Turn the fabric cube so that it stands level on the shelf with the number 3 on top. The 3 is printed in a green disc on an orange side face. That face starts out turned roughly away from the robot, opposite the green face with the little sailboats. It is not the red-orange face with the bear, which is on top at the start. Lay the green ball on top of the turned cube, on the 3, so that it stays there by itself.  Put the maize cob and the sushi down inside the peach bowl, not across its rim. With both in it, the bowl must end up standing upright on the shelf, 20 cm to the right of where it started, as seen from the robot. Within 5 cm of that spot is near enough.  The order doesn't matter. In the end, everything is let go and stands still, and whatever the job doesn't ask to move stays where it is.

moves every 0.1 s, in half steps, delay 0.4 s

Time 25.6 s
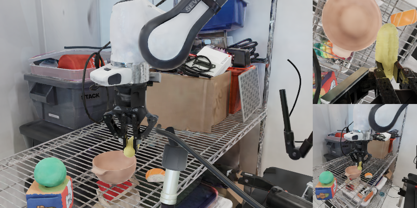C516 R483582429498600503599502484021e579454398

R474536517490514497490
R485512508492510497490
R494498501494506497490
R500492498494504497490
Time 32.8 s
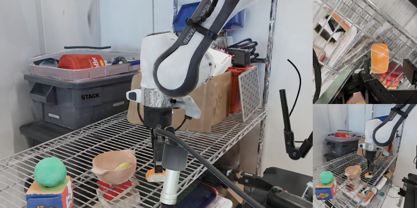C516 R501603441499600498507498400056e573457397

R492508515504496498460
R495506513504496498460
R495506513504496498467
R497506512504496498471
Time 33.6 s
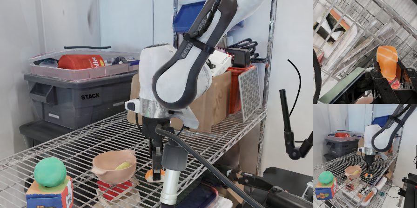C516 R499609442499600499509499400029e571462399

R483348494498480498490
R469340493496464498490
R451392489494444497490
R437448489494432497490
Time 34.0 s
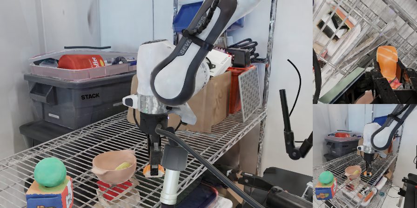C516 R497605445499600501510501400029e572461398

R424502492492426497490
R416532499492424497490
R409546506494424497490
R404548510494424499490
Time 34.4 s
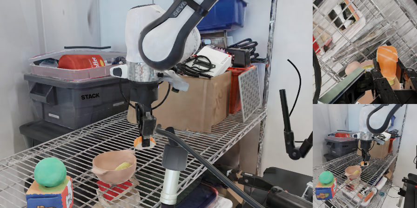C516 R491585446500600503527503404029e574454394

R414540511494432499490
R424530512494440499490
R442520512496456500490
R455512511496466500490
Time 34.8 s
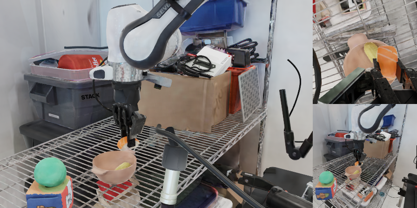C516 R479587445500600502560501420029e570460396

R471504507496478500490
R484498502496486500490
R492494501496492500490
R496492498496494498490
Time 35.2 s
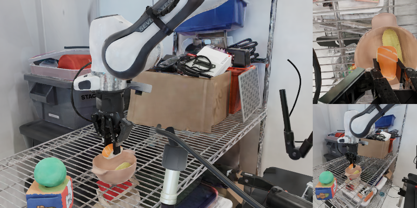C516 R469593447500600501580501440029e564470399

R496492498496494498490
R496492496496494500490
R496494496
R498496496
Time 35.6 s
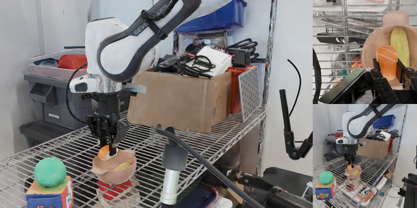C516 R467594448500600501583501444029e562474400

hold
hold
hold
hold
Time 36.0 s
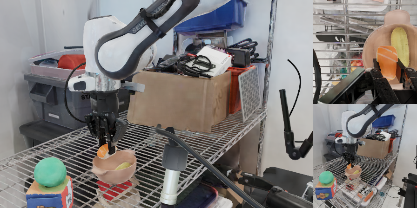C516 R466593447500600501584500446029e562474400

hold
hold
hold
hold
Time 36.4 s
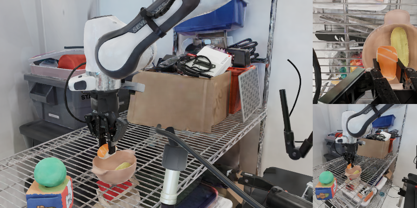C516 R466593447500600500584500446029e563474400

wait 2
R500520500
R500538502
R498556504500502500490
R495568510
R490560515
R486550519506502501490
R484530518508502501514
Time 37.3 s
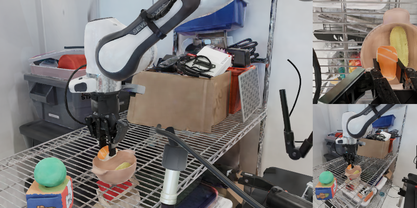C516 R467595446501600498584499446029e563476401

R484516516508500501511
R486506517508500501511
R490502517508500501500
R492482517508500501500
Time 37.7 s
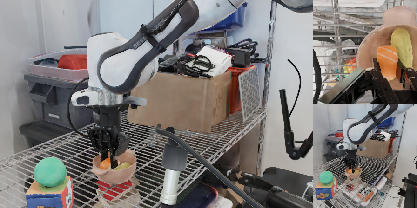C516 R468603446501600496583497445029e562480402

R492462515508500501500
R506436501510506503500
R524414486512510505500
R555420460515520512500
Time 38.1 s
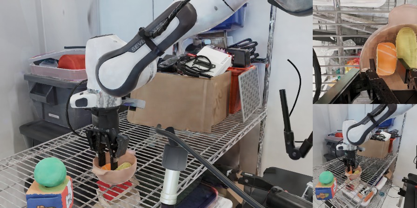C516 R466604446501600497584498445040e561482402

R587436435518528516500
R606458427518530516500
R617472424517530514500
R603478437513524509490
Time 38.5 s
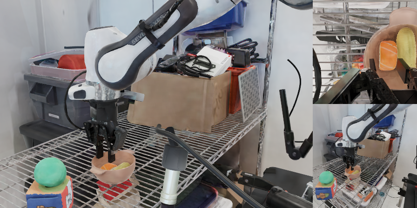C516 R465598447497600500582502443040e562477400

R584478451509520507490
R560478468508514505492
R542480482506510503500
R529482491504506500500
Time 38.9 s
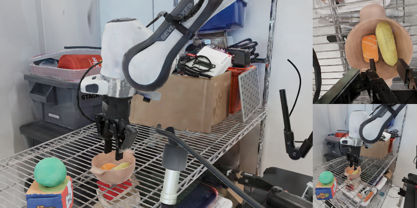C516 R473593440489599509574514434039e569462397

R521486494504506500500
R517488496504506500500
R517490496502506500500
R514490498
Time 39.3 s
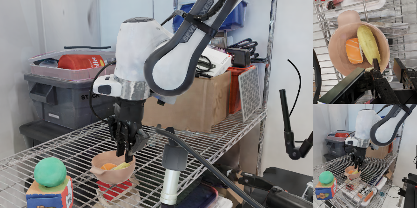C516 R479592435487598512570517431029e571455394

R510492497
R504494498
hold
hold
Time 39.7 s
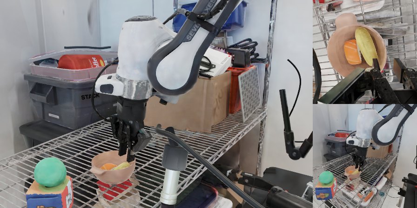C516 R481591435487598512569518430029e572454393

hold
R498504502
R498502502
R498502502
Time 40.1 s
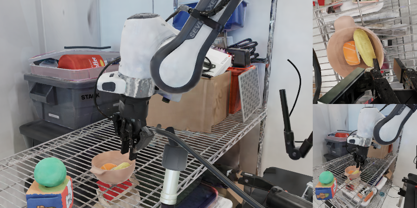C516 R482590435487598513568518429029e572452392

R496502502
R496502502
R496502502
R496502502
R494524503
R489544507
R485562508
R479572510
R477566510
R479554512
R483534512502500502470
R485518510502500502470
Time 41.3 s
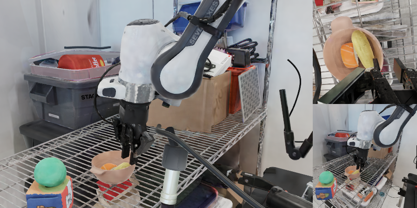C516 R482594435488598513569518430029e571455393

R489510509502500502473
R491504507500500502483
R491504505500502502494
R493504505
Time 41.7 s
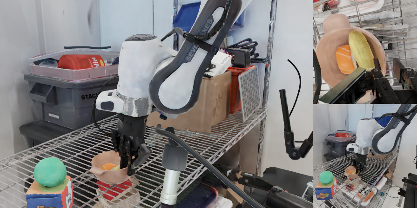C516 R481601435488598513569518430022e567460395

R501484512
R508462519500504500500
R537454552500514500496
R566450582500522500496
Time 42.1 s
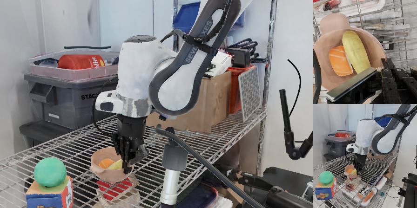C516 R480602436487598513569518430004e567460395

R597458609498532498496
R615470623496536498496
R619482624494538497496
R616492621494538497496
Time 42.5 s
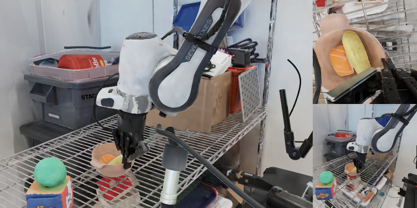C516 R481599441486598515566520428004e569460396

R594510599494530495496
R574528578494524497496
R540540543494514497496
R516548518494508499496
